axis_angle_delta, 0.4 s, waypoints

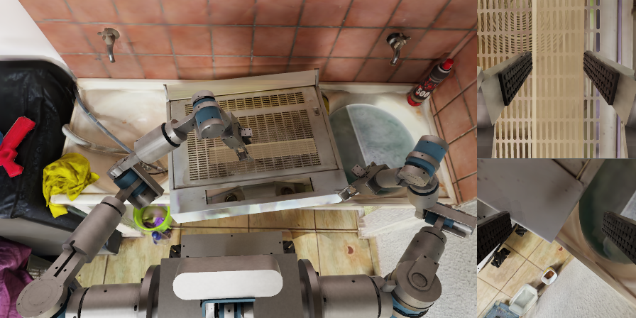R 341 -400 172, 28 4 -96, 62 -77 15, 92. L 463 -72 184, 4 -36 -93, -100 -9 0, 57. Camera 33 -8 1133, 39 -3 -92, -4 -100 1

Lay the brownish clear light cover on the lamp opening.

right position: -0.1 -0.4 0.0; rotation: -0.70 0.03 -0.71 0.1
left position: -7.7 0.3 -1.0; rotation: 0.46 -0.32 0.83 0.9; gripper: 1.7
